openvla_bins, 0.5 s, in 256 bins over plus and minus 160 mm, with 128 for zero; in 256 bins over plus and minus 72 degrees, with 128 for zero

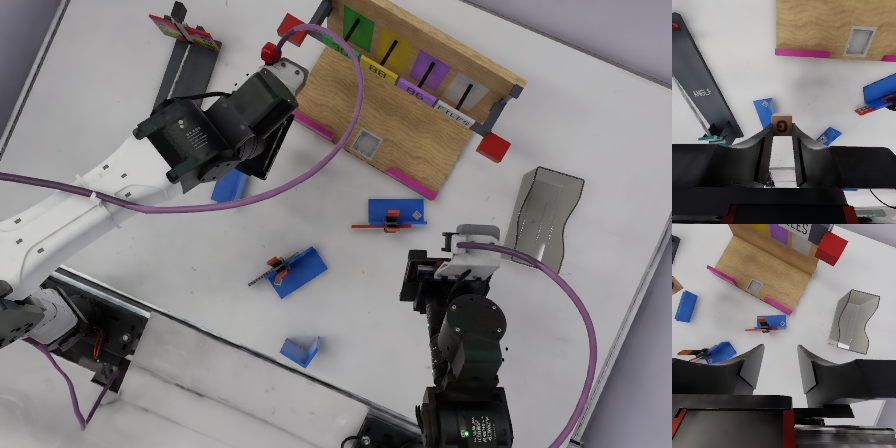R 139 44 685, 3 -76 64, 100 3 0, 54. L -119 -111 752, 16 -26 95, 88 47 -2, 29. Camera 865, 0 -3 -100

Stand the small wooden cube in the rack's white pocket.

128 128 128 128 128 128 152 210 124 153 149 137 133 0
